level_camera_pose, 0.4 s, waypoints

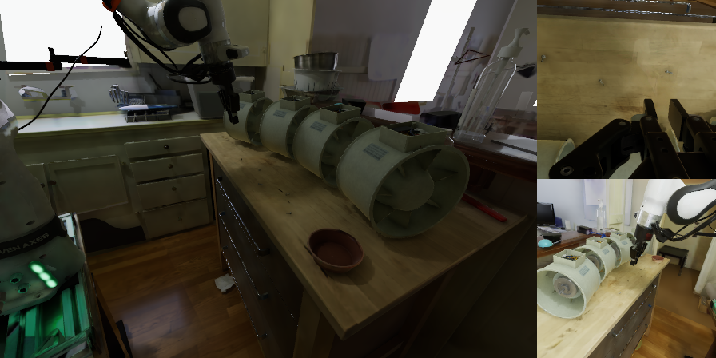R -109 154 728, 19 98 12, -48 -2 88, 20. Camera 321, 1 45 89, 100 -3 0
R473538432519598512452498588020

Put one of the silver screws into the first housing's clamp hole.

R478538432522597512455500589020
